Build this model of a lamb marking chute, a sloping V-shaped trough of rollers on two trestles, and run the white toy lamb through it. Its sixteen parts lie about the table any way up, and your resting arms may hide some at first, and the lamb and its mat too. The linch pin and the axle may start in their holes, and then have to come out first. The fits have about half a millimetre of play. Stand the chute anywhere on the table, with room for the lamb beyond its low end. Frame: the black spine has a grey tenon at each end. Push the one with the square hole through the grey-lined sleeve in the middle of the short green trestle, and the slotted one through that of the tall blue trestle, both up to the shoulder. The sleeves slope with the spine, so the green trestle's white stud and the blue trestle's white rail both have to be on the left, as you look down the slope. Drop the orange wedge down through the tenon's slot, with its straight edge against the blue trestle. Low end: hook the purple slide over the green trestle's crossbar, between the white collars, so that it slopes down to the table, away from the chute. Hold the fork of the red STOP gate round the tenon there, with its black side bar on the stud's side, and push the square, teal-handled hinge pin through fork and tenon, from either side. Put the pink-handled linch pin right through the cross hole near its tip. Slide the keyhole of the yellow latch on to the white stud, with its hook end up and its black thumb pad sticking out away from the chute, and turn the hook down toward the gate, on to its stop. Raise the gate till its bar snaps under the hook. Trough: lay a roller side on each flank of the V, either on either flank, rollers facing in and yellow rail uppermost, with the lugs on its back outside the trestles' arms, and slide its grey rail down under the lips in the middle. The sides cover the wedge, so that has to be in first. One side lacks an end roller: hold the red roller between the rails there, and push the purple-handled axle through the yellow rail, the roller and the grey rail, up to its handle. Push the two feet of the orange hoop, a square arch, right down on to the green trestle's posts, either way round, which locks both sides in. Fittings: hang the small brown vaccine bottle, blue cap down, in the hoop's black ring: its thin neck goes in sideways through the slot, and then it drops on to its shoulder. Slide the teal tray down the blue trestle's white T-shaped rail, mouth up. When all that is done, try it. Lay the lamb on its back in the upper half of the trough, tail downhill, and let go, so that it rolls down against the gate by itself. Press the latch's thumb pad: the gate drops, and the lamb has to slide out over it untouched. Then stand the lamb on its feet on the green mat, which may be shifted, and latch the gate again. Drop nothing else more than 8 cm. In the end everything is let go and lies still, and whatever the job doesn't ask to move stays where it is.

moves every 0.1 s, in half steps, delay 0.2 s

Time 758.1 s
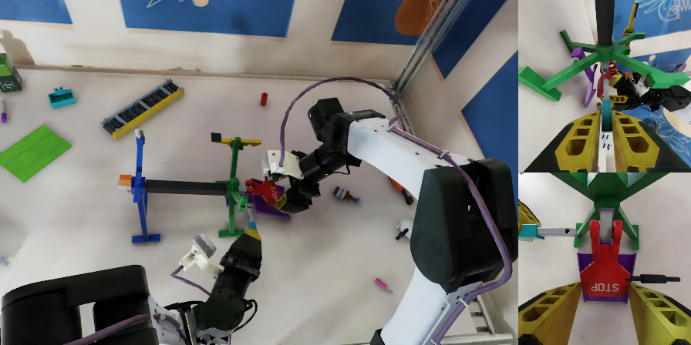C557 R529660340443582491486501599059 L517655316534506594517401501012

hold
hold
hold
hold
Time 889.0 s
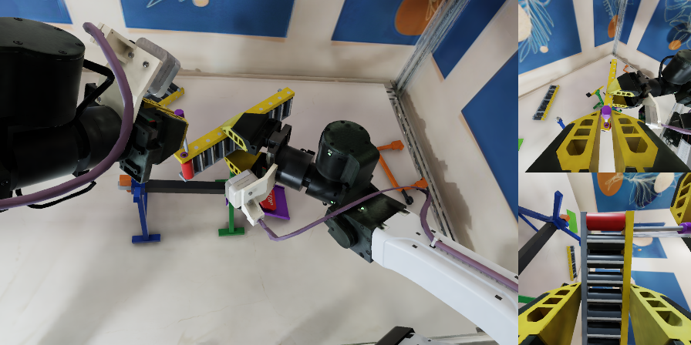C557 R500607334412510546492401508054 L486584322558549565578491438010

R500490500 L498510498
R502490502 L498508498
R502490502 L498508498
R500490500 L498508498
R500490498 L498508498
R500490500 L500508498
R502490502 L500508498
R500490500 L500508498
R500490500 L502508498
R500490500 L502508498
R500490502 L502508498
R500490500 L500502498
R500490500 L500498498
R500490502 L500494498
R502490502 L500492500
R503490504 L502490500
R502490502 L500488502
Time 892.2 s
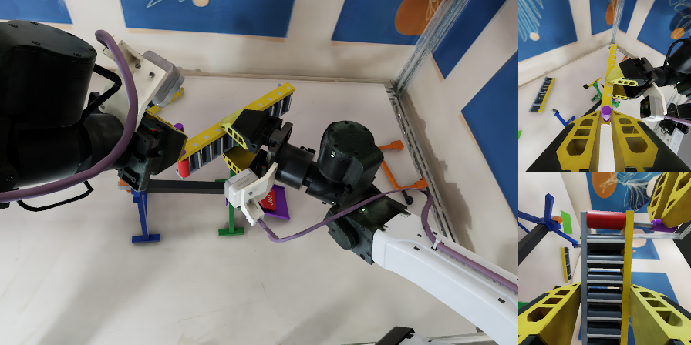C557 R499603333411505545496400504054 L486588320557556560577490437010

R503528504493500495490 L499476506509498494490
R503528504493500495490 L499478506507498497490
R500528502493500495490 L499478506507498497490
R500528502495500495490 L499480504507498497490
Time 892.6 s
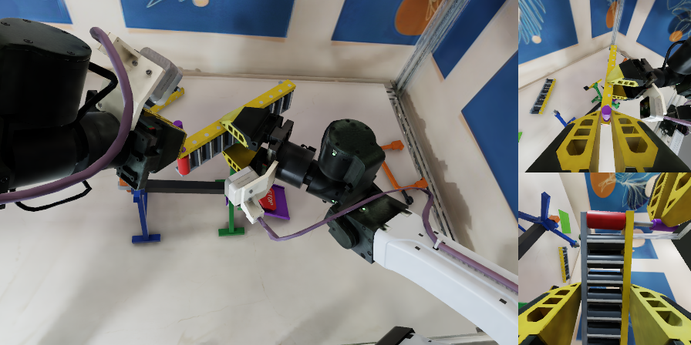C557 R499602334411505546497400504054 L486587320557555561577490437010

R500528502495500495490 L499480504507498497490
R500528500493500495490 L498482502506498497490
R498526500493500495490 L498486502
R498526498493498495490 L498496500
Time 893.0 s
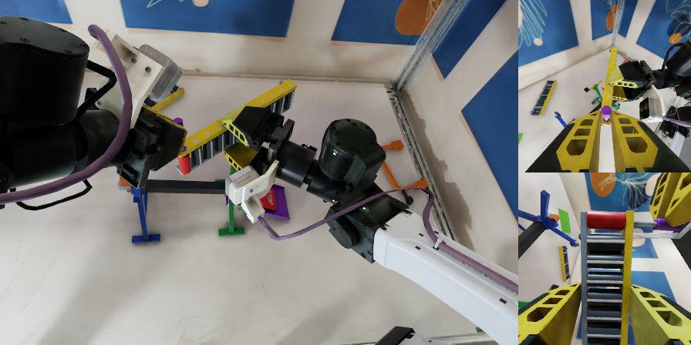C557 R500602334412505547497400504054 L486585321558552563577490437010

R497522496495498495490 L500510500
R495518495 L502518498495502505490
R493510493 L504522497493504505490
R480494479503488504490 L510526500493504503490
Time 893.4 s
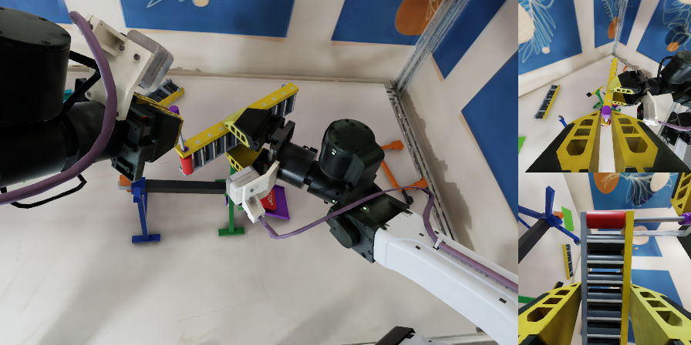C557 R502606337414510551493401508054 L485581321557549566579491439010

R479484478505486505490 L513524502493506503490
R481482477505486505490 L513520504494504503490
R482482479507488505490 L511520504494504503490
R487482484507490505490 L509516504
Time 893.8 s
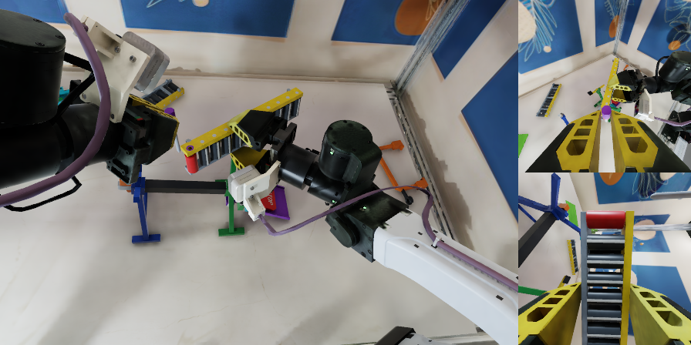C557 R502608337415512551492401510054 L484582320556550566579492439010

R492482491507494505490 L508510500
R498486498505496503490 L506506499
R500490500 L504504499
R500494502 L504502499
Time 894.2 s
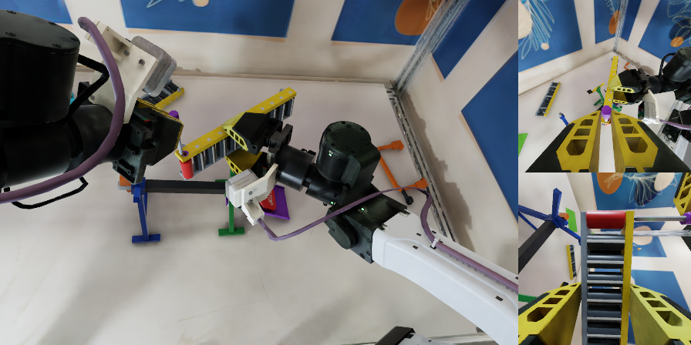C557 R500606334412509547493401507054 L485584321556552564578492438010

R501494504
R503494504
R503494504
R503496504
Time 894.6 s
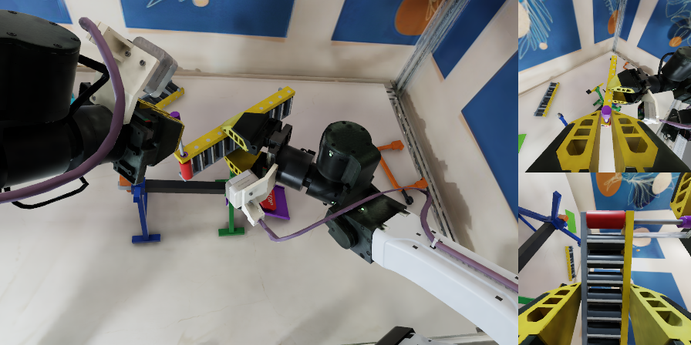C557 R500606334412509546493400507054 L486584321557552564578491438010

R500496502
R500494502
R500496502
R500496502
R500496502
R500496502 L500504500
R500496502 L500506500
R500496502 L502508498
R500496502 L502510498
R500496502 L500510498
R500496500 L498510498
R500494500 L497508496
R500494502 L497506496
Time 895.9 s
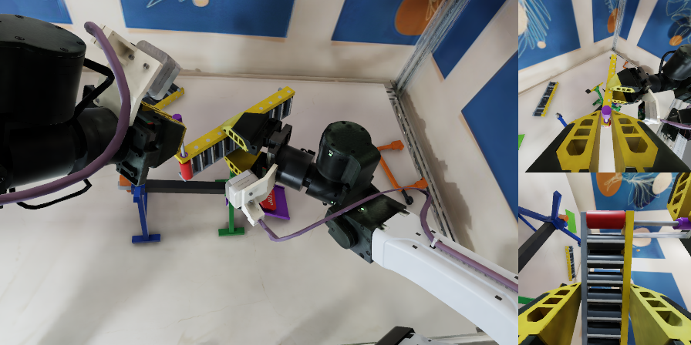C557 R500606334412509546493400507054 L486586321557553563578491438010

R500496502 L497502496
L497500496
L497496496505498495490
L497494496505498495490
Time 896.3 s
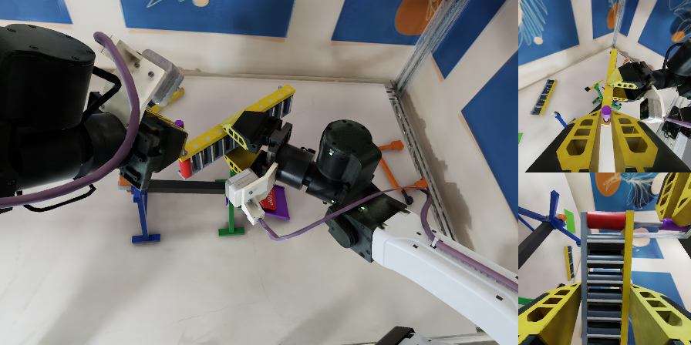C557 R500605334412508546494400506054 L486589321557555562577491437010

L495486495507498495490
L495480495507498495490
L495478495507498495490
L495478495507498495490
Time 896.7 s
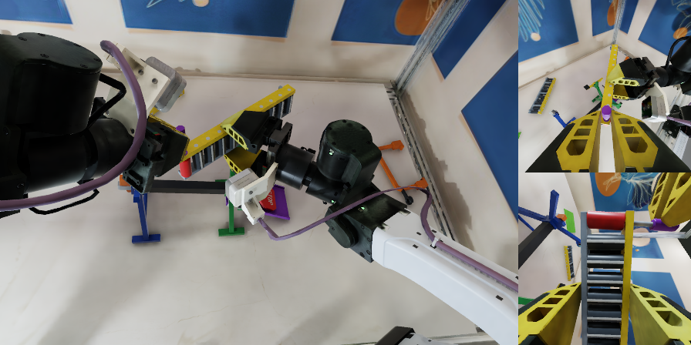C557 R500605334412508546494400506054 L486590321556555561577490437010

L495478495507498495490
L495478495507498495490
L495480497507498495490
L495484497506498497490
L498492498
hold
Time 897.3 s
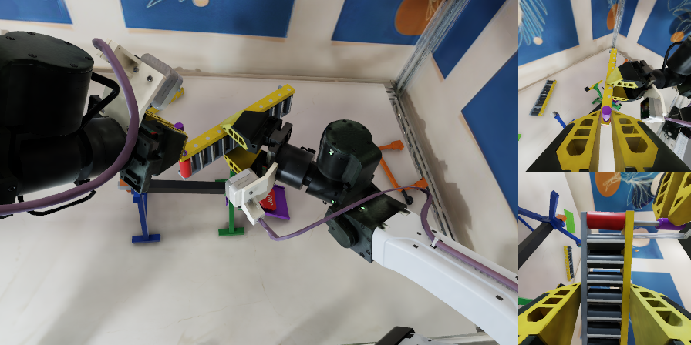C557 R500605334411508546494400506054 L486588321558552563577491437010

hold
hold
hold
hold
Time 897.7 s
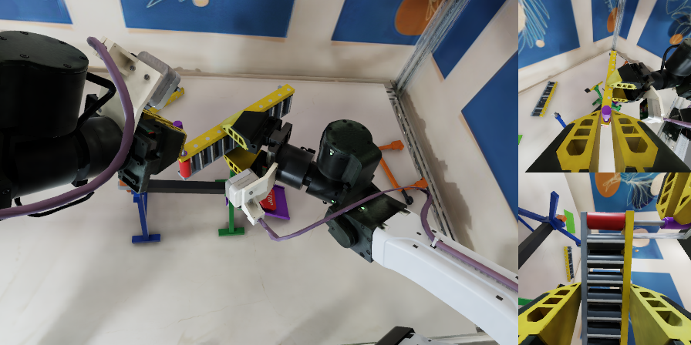C557 R500605334411508546494400506054 L486588321557552564577491437010

hold
L500508500
L500512500
L500518500
L500520500
L500520500
L500520500
L500520500
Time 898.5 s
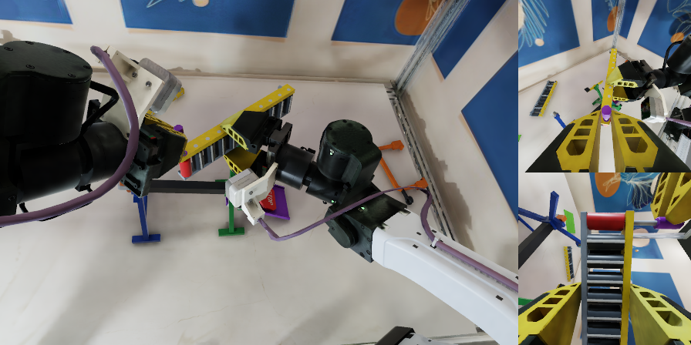C557 R500605334411508546494400506054 L486590320557552564577491437010

L500520500
L500518498
L500516498
L500514498
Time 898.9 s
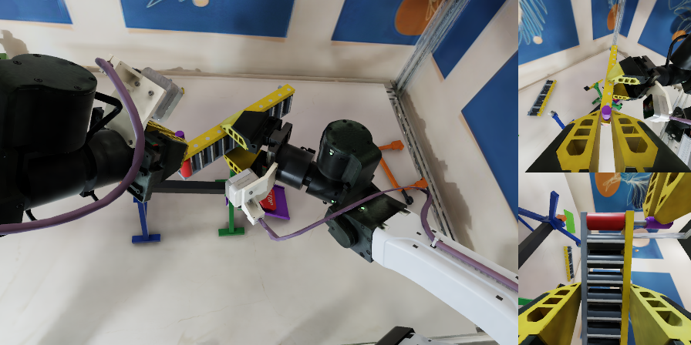C557 R500605334411508546494400506054 L486593320557552564577491437010

L500514498
L500516498
L500516498
L500516498
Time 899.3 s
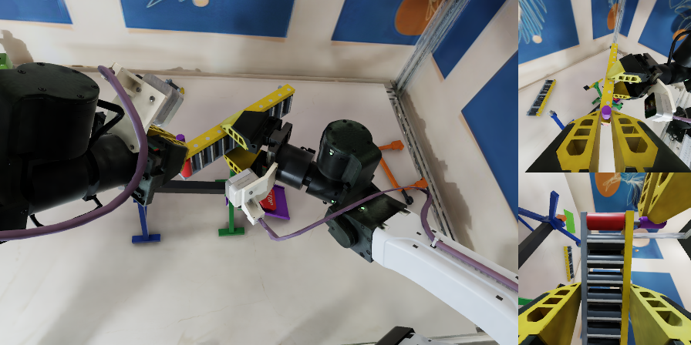C557 R500605334411508546494400506054 L486594320557551564578492437010

L500514498
L500510498
L500508498
L500506498
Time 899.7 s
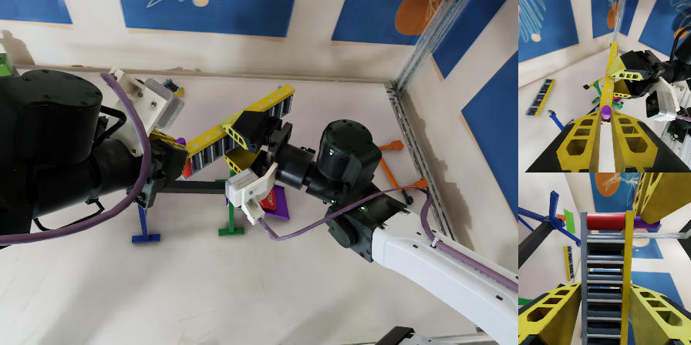C557 R500605334411508546494400506054 L486596320557551564578492437010

L500506498
L500506500
L500506500
L500504498
L500504498
L500504500
L500504498
L500504498
L500504500
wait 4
L500504500498500500517
L500502498498500500517
L500502500498500500514
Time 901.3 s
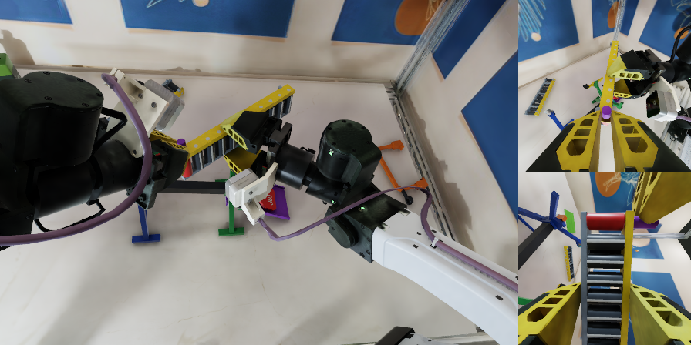C557 R500605334412508546494400506054 L486596320557551564578491438012

hold
hold
hold
hold
